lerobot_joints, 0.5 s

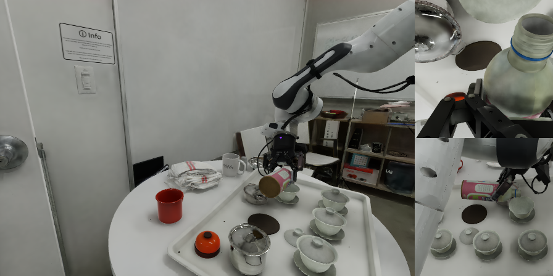R joints -22 57 10 -79 26 108 -116, 623 -28 124, -23 63 -75, -97 -5 26, 67. Camera 425 611 435, 61 -75 -26, -77 -64 2
{"j1.pos": -22.4, "j2.pos": 56.8, "j3.pos": 10.1, "j4.pos": -78.6, "j5.pos": 25.6, "j6.pos": 107.5, "j7.pos": -116.2, "grip.pos": 78}

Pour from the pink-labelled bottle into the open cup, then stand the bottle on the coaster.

{"j1.pos": -21.9, "j2.pos": 56.9, "j3.pos": 9.8, "j4.pos": -78.7, "j5.pos": 26.0, "j6.pos": 107.6, "j7.pos": -116.4, "grip.pos": 32}
